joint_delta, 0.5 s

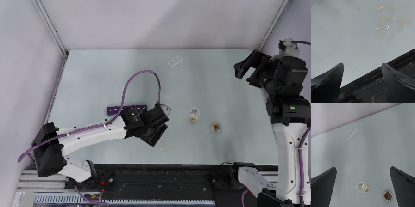R joints -3 57 78 -40 -6 21, 303 -293 382, 95 5 -32, -8 -92 -37, 85. L joints -63 83 63 -50 -16 -22, 164 59 124, 39 -19 -90, -59 -80 -9, 60. Camera -177 14 963, 51 2 -86, 1 -100 -1

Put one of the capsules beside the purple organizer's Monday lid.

L465671536577591525500
